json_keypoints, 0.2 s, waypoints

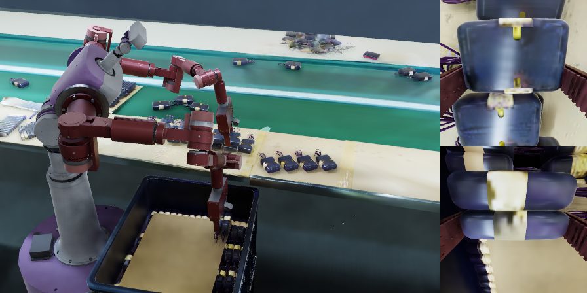R 456 -218 -145, 4 -1 -100, -34 -94 0, 92. L 541 83 44, 17 -5 -98, -27 -96 1, 87. Camera 266 -1612 1173, 11 82 -56, 99 -14 0
{"right": {"points": [451.4, -216.2, -25.6, 475.0, -165.0, -145.4, 437.4, -270.5, -145.5]}, "left": {"points": [521.1, 89.2, 162.6, 527.1, 31.4, 44.9, 555.4, 134.2, 44.1]}}

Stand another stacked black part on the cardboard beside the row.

{"right": {"points": [453.9, -216.2, 23.0, 477.2, -164.4, -96.6, 439.5, -269.9, -97.2]}, "left": {"points": [519.6, 87.9, 187.5, 531.5, 50.3, 69.5, 548.9, 113.4, 69.3]}}
